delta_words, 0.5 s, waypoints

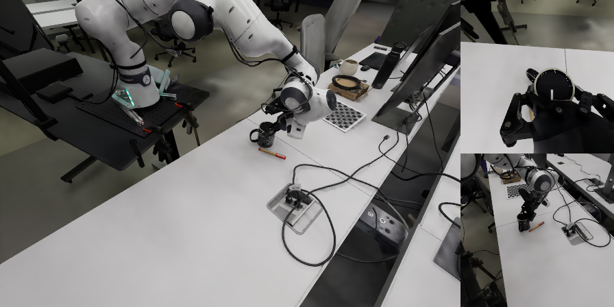R 169 611 716, -47 76 45, 68 -1 73, 87. Camera 681, 0 73 68, 100 0 0

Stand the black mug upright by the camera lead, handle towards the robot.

R left 4 up 1 near 1 tipnear 1 open 1
